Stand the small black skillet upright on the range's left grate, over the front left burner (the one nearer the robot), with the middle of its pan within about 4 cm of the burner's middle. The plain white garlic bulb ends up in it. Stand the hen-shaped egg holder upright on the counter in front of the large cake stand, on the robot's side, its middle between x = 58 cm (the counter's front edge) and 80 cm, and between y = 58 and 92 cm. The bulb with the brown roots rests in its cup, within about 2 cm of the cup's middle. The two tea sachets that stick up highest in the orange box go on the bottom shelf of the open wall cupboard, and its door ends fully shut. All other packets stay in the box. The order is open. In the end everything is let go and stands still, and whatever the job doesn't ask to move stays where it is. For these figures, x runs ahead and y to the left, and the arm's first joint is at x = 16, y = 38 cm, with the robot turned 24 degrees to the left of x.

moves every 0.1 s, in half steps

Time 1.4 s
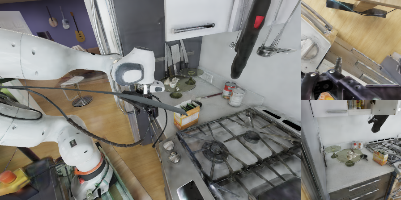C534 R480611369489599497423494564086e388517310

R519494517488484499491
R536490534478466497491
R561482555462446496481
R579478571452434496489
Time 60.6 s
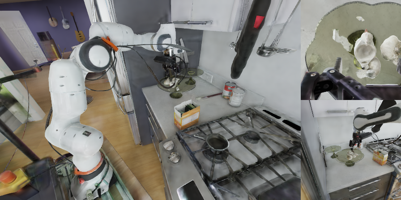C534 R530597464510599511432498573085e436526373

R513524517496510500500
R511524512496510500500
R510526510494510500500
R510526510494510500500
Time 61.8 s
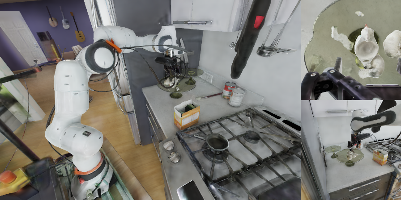C534 R532600466511599508436500577085e438530377

R494500498
R494500498
R494500498
R494500498
R494500498
R494500498
R496500498
R496500496
R496500496
R496500496
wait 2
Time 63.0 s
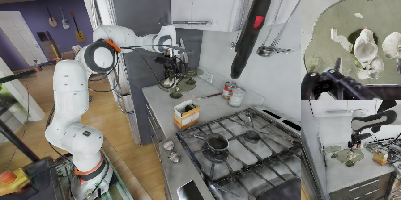C534 R531600466510599509436500577085e438529377

hold
hold
hold
R504500502
R504512504500492498482
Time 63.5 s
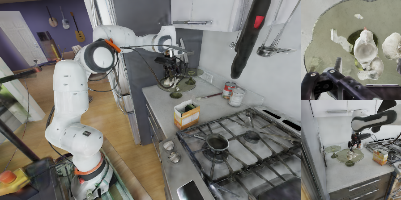C534 R531600465510599508436500577084e437529376

R504522506500486498482
R506532508500486498474
R510536510502486498484
R513538511504490498491
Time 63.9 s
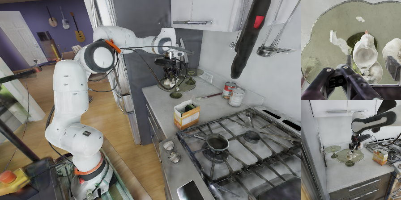C534 R530603465509599508431500572057e437529376

R517536511504494498500
R517536513
R519536513
R519536515
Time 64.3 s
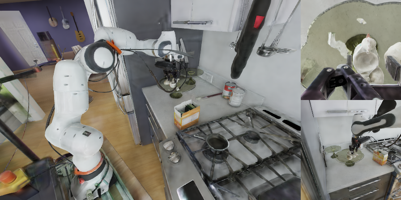C534 R530607465508599508430500571056e437529377

R521538515
R521538515
R521538515
R521536515
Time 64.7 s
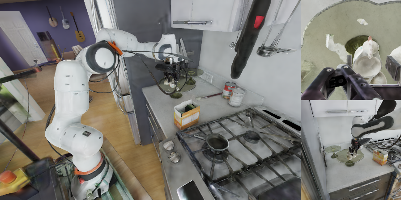C534 R530611466508599508430500571056e438530378

R521534515
R521528515
R521524515
R519518513
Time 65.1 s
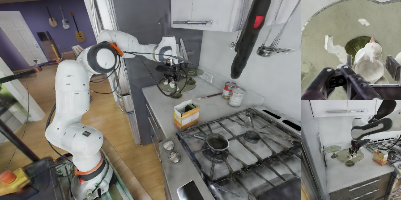C534 R531614466509599508430500571056e438531378

R519514513
R517512513
R517510513
R517510513
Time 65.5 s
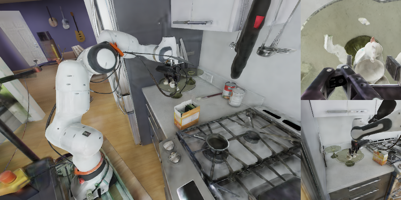C534 R531615466509599509430500571056e439531379

R515510511
R512508509
R508502508
R506498506
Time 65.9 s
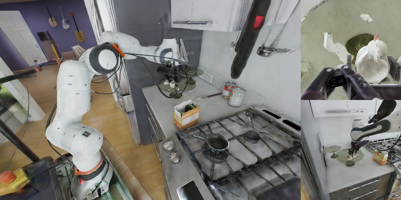C534 R533617467509599510430500571056e439532379

R504494504
R502494502
hold
hold
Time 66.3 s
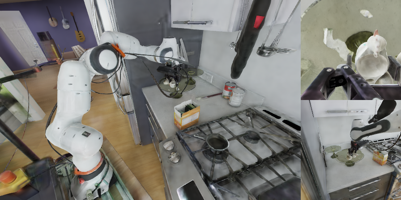C534 R534616468510599510430500571056e440532380

R498502498
R496502496
R496502496
R496500496
R496500498
R496500498
R496500498
R496500496
R498498498
hold
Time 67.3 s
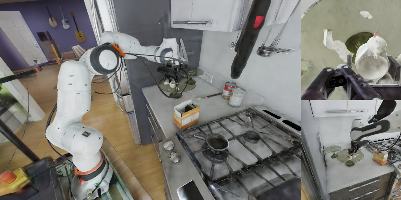C534 R533616468510599510430500571056e440532380

hold
hold
hold
R500498498500500500460
R500500498500500500460
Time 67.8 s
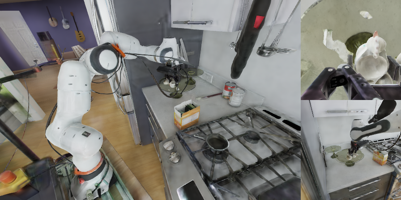C534 R533616468510599510429500571051e440532380

R500500498500500500460
R500500498500500500460
R500500498500500500460
R500500498500500500460
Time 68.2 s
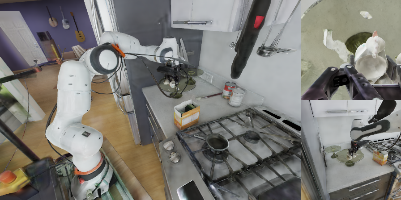C534 R533616468510599510430500571048e440532379

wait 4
R496474496
R494448494
R475426471
R458414448
R428426409
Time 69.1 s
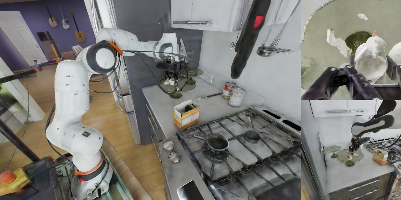C534 R531607465509599511429498571048e438529375

R400446376
R382494359
R374534357
R391590381
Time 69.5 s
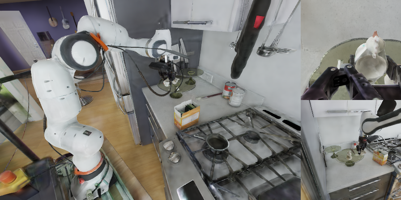C534 R518604448507599508429499570048e430518360

R408632404504502496490
R427648425504502494490
R441648441502502492490
R456624458502502492490
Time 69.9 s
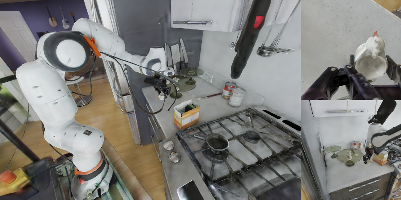C534 R508625437507599508429499570048e426515352

R465600472504502492490
R479578487504502492490
R490568496504502494490
R496556504504504494490
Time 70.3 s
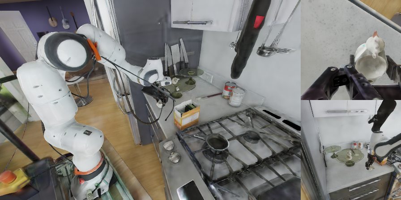C534 R505637433508599508429500570048e427515353

R500548510504504494490
R503538512504502496490
R503532512504502496490
R503522512504502496490
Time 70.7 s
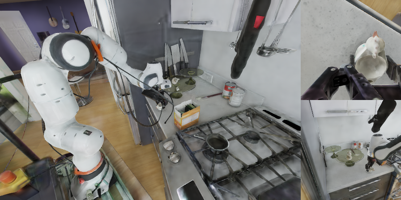C534 R505641432508599508429500571048e427516355

R503516512504500496490
R503512512506500496490
R503508512506500496490
R503508512506500496490
